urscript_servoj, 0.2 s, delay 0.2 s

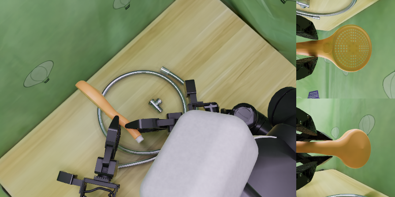R joints 37 -9 2 -119 -83 42 20, 281 -2 177, 64 77 -1, 0 -1 -100, 60. L joints 26 21 -5 -112 97 41 -14, 319 6 177, 57 -82 0, 1 0 100, 39. Camera 155 39 1118, 15 -15 -98, -70 -71 0
servoj([0.6495, -0.1566, 0.0310, -2.0693, -1.4406, 0.7343, 0.3568]) # right
rq_move(89) # right
servoj([0.4509, 0.3636, -0.0943, -1.9586, 1.6891, 0.7240, -0.2377]) # left
rq_move(147) # left

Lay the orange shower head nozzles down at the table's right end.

servoj([0.6465, -0.1575, 0.0304, -2.0696, -1.4449, 0.7351, 0.3519]) # right
rq_move(200) # right
rq_move(255) # left
